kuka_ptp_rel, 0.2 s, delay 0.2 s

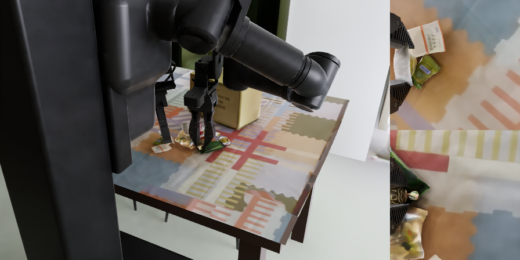R joints -41 -52 72 -128 37 -24 92, 233 -110 26, 0 0 -100, -12 99 0, 24. L joints -63 27 -94 -121 -44 -45 -84, 206 5 27, 11 -14 -98, 79 61 0, 43. Camera -726 -599 656, 77 41 -48, 47 -88 0

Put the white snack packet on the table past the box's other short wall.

R: PTP_REL {A1 0.00, A2 -0.11, A3 -0.01, A4 0.07, A5 -0.05, A6 -0.11, A7 -0.14}
R: GRIP(18.0)
L: PTP_REL {A1 0.00, A2 0.04, A3 0.01, A4 -0.02, A5 -0.04, A6 -0.01, A7 0.07}
L: GRIP(34.1)
